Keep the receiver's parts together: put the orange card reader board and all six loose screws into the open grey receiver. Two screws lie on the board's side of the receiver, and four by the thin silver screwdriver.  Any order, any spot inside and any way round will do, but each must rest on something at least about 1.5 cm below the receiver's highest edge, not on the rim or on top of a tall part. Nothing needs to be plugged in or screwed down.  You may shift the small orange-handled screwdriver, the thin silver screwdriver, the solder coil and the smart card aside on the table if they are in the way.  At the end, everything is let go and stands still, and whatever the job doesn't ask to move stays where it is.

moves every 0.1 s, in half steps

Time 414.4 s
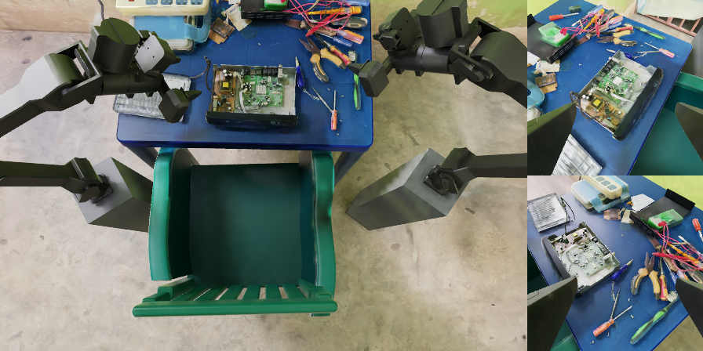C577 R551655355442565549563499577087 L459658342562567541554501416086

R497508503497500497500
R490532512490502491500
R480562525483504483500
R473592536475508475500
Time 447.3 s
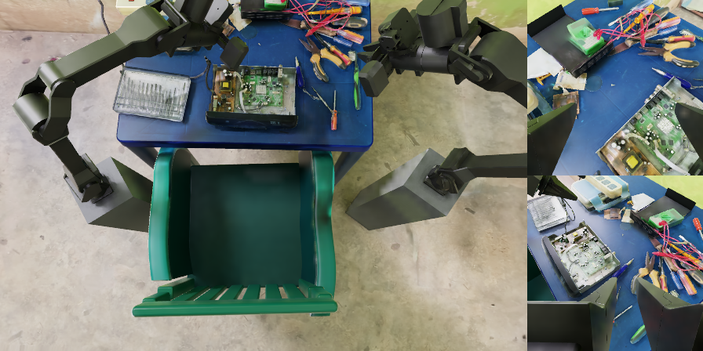C577 R551656355442565548563499577017 L480677384545572553572507431086

L530594623500480504500
L521598616502480506500
L510598605502482506500
L503598591500484504500
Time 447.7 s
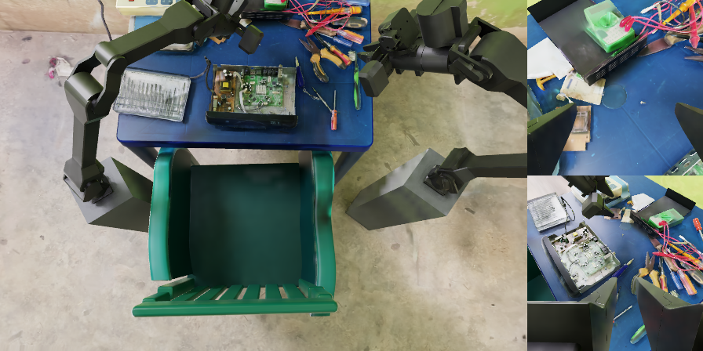C577 R551656355442565548563499577017 L483698406534573559580510440086

L500588577500486504500
L496574562501488504500
L496554545501490502500
L497532525
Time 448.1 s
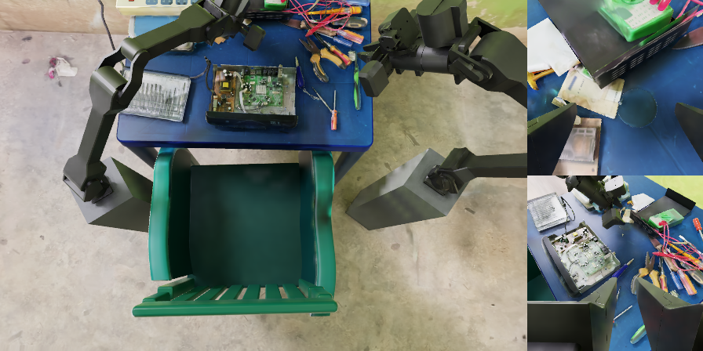C577 R551656355442565548563499577017 L482712417528574561583512446086

L500510511
hold
hold
hold
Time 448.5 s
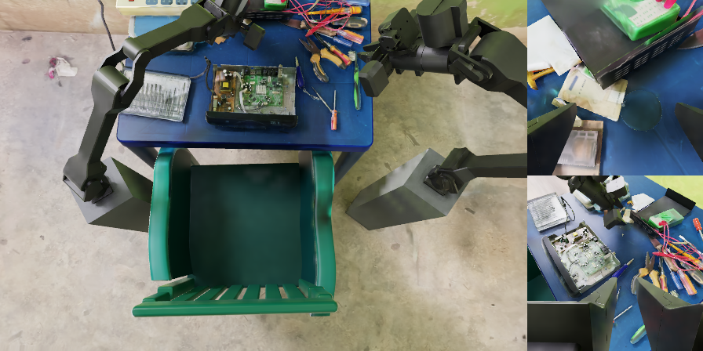C577 R551656355442565548563499577017 L482714418528574561584512447086

hold
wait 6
L500506504500500500460
L504514505501500502460
L503516507501500502460
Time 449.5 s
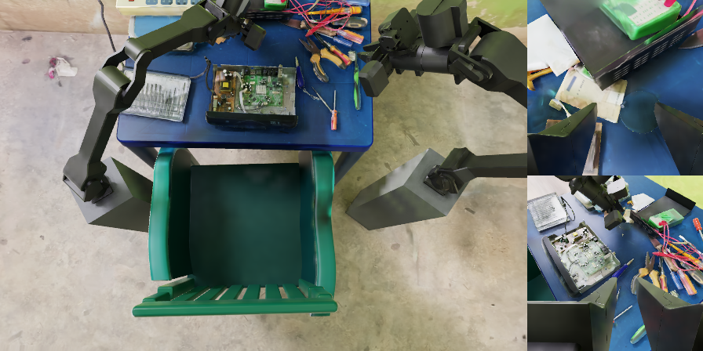C577 R551656355442565548563499577017 L482715418527574561584512447039

L503514507498500501468
L505514507498500501489
L502512506498500501495
L502512506500500500505
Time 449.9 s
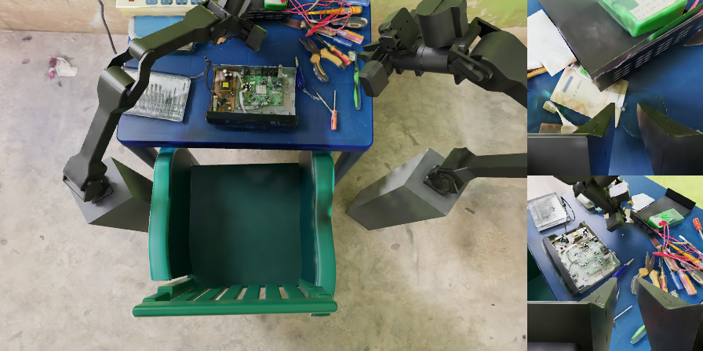C577 R551656355442565548563499577017 L483718420527575561584512447019

L501512504
L503510503
L501512504
L500508506
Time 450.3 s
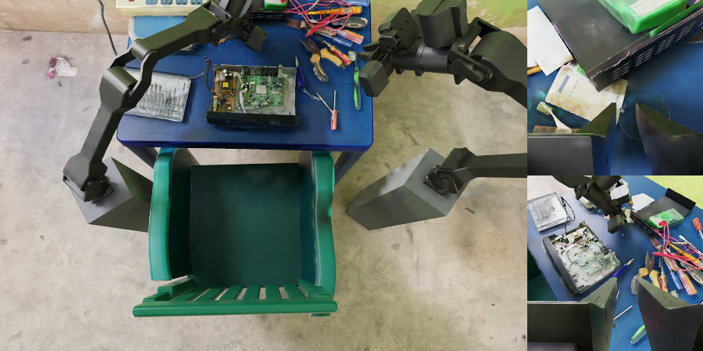C577 R551656355442565548563499577017 L484719420527575561584512447017

L501508504499500503500
L501508504
L501508504
L502508506
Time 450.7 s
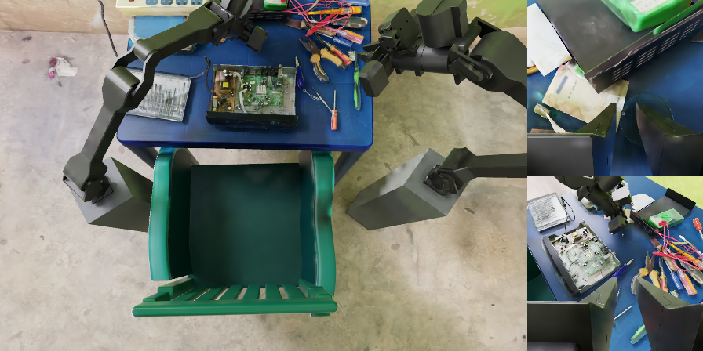C577 R551656355442565548563499577017 L484721421526575560584513447017

L502510506
L501510504
L501508504
L501504502
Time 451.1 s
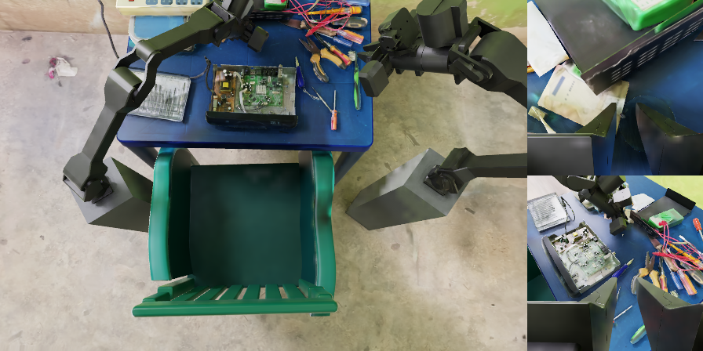C577 R551656355442565548563499577017 L484722422526575560584513447017

hold
hold
hold
L498502501498500501488
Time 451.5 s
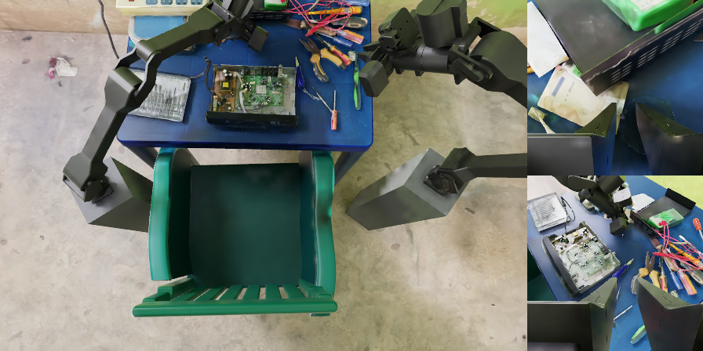C577 R551656355442565548563499577017 L484722422526575560584513447012

L498502501498500501488
hold
hold
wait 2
L498490494
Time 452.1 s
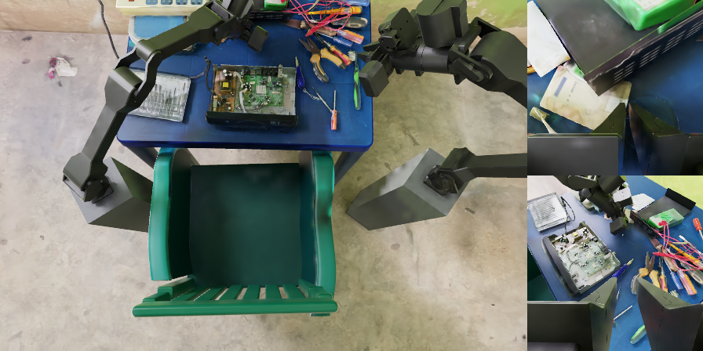C577 R551656355442565548563499577017 L484722422526575560584513448003

L496480489
L496476489
L498482494
L500492500
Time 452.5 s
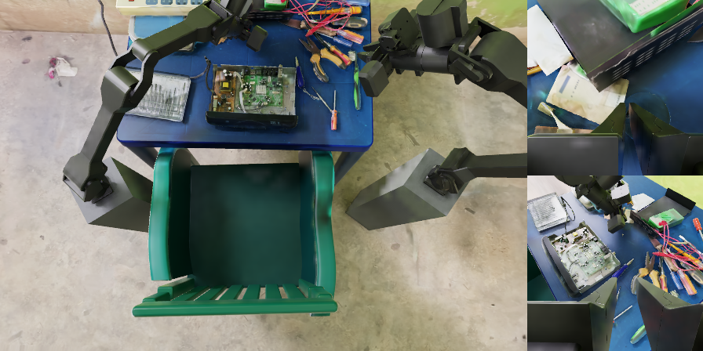C577 R551656355442565548563499577017 L483719420526576560584513447003

hold
L501496502
L500496500
L500496500
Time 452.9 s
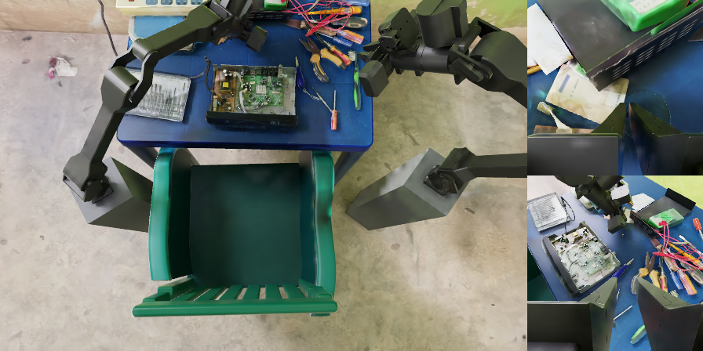C577 R551656355442565548563499577017 L483720420526576559584513447003

L500496500
hold
L529470465499504496500
L587410385493514492500
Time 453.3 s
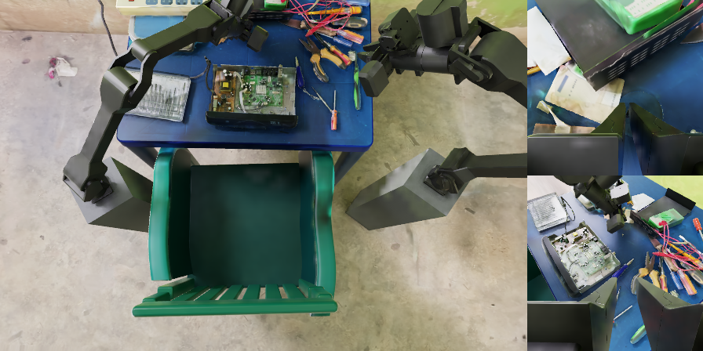C577 R551656355442565548563499577017 L487715416528576558583511446003

L621364314488522490500
L594380331490520491500
L537444417494510496500
L499494487
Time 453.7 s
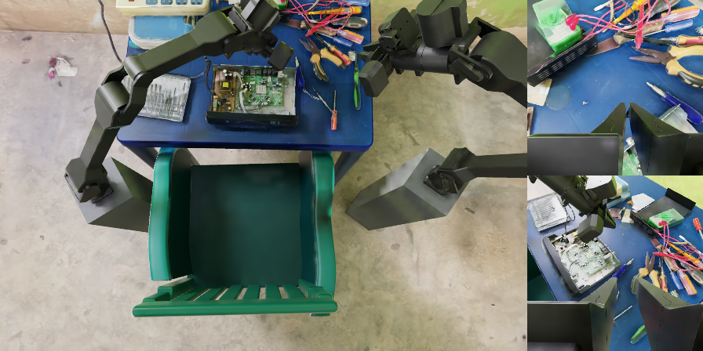C577 R551656355442565548563499577017 L503696390538577551577504436003

L495506504
hold
hold
hold
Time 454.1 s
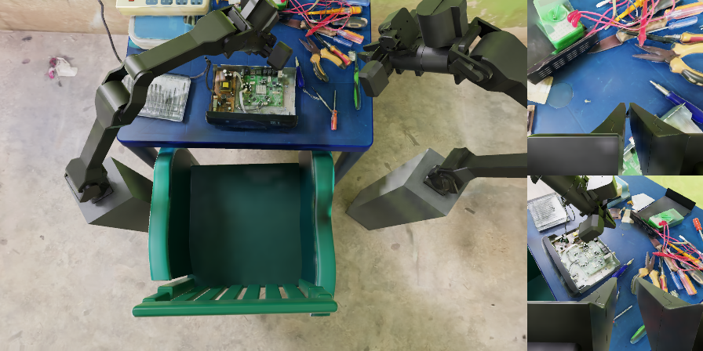C577 R551656355442565548563499577017 L502697391537578551577504437003

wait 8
L520528462494504502500
L556592378482512509500
L575640304473520515500
L552622324477518513500
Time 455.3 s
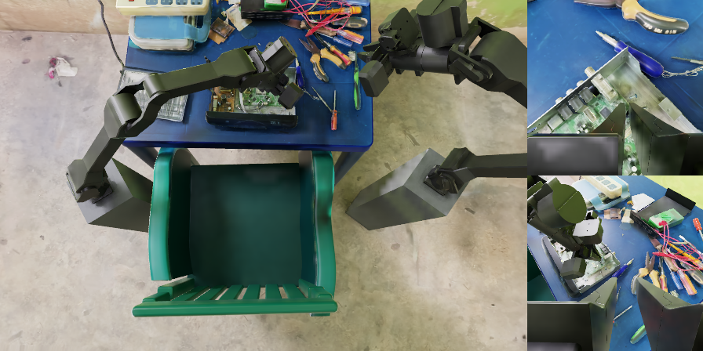C577 R551656355442565548563499577017 L511715364535586537571501430003

L517558416490508506500
L500508489
L498494507
hold
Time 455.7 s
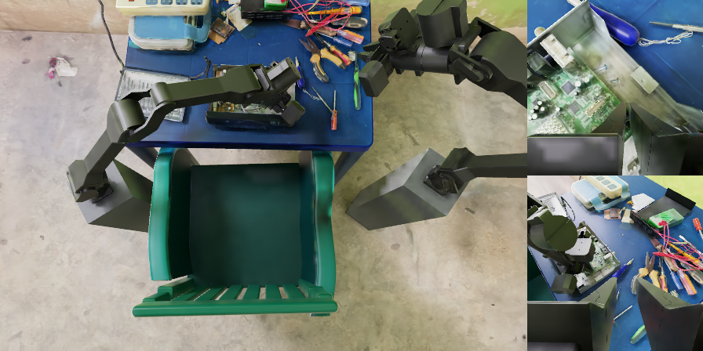C577 R551656355442565548563499577017 L512719359535587535570501429003

hold
hold
hold
L500498500500500500515
L500498500500500500515
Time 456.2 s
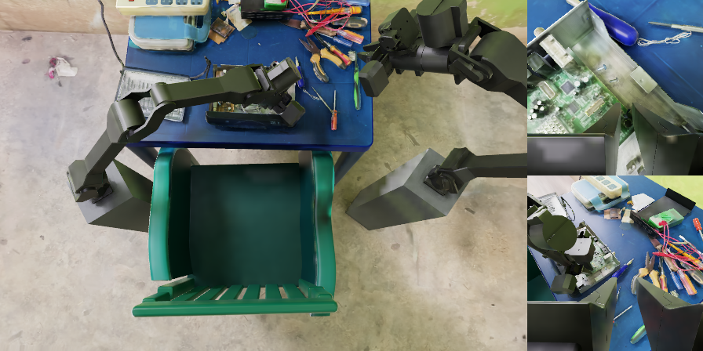C577 R551656355442565548563499577017 L512719359535587535570501429015

L500496500500500500508
L497496499
L496484495
L493476494
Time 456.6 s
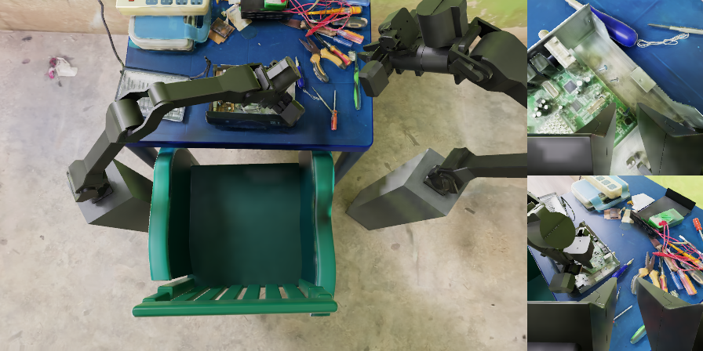C577 R551656355442565548563499577017 L511717359535587535570501429018

L493472494
L496482495
L499494498
hold
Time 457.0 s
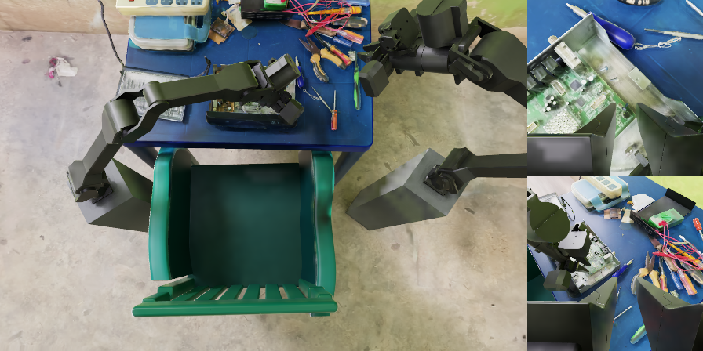C577 R551656355442565548563499577017 L511714358535587535570501429018

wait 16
L489490549505482496500
L462470641512448487500
L448462666515440483500
L465476597509466490500
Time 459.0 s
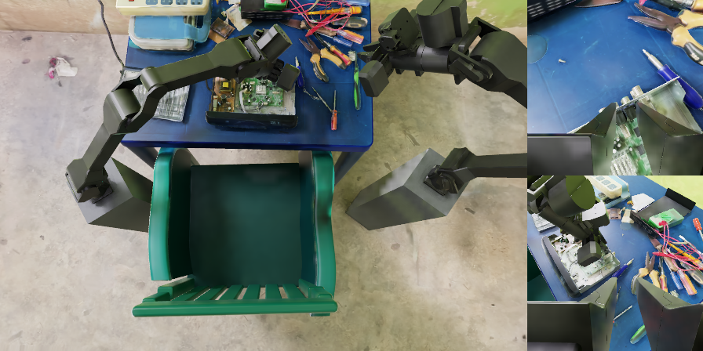C577 R551656355442565548563499577017 L504709381528582551588500452018

L495492519503492497500
L508500493
L504498499
hold
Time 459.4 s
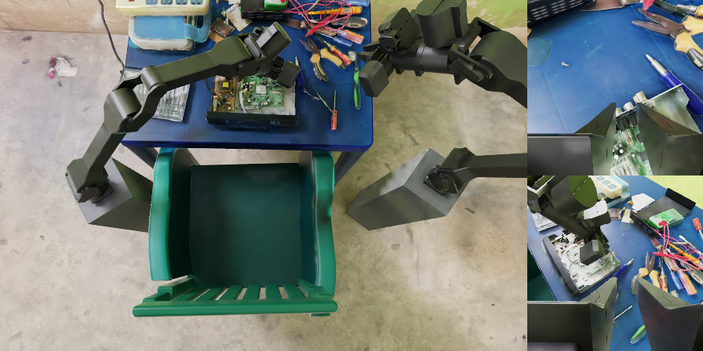C577 R551656355442565548563499577017 L504709382528581551588499453018

hold
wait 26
L479508547505484496500
L437524631514450486500
L419526658517440483500
